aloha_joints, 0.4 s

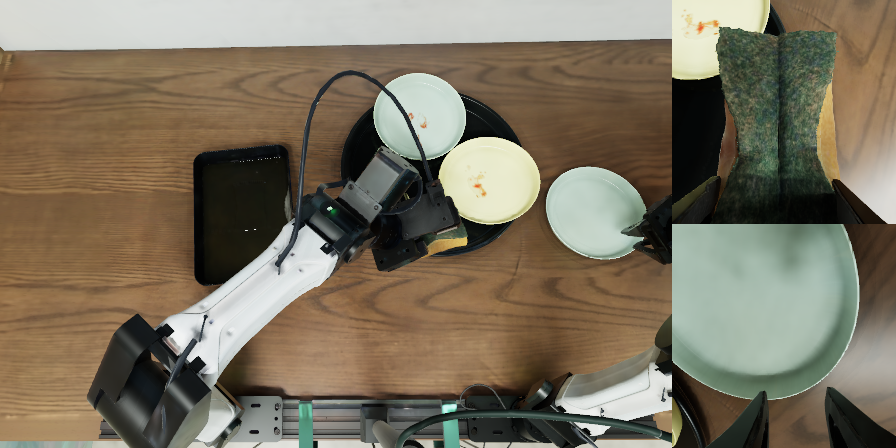R joints -43 106 77 -61 -17 11, 286 -443 87, 20 21 -96, -78 -56 -29, 29. L joints -42 92 70 -35 20 27, 266 -64 164, 15 -58 -80, -96 -26 1, 48. Camera 37 44 866, 34 2 -94, 0 -100 -2
[-0.732, 1.612, 1.223, -0.612, 0.347, 0.475, 0.50, -0.744, 1.856, 1.348, -1.057, -0.304, 0.200, 0.30]

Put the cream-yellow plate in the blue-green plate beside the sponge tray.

[-0.732, 1.612, 1.223, -0.612, 0.347, 0.475, 0.05, -0.566, 1.865, 1.435, -1.099, -0.251, 0.146, 0.25]
